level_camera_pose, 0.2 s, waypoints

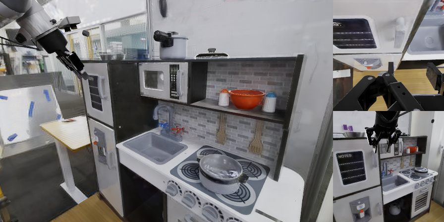R -318 47 632, 37 84 39, 72 1 -69, 52. Camera 360, 0 29 96, 100 1 0
R421512408537584539572501431052

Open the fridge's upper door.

R427517419537583542575500433052
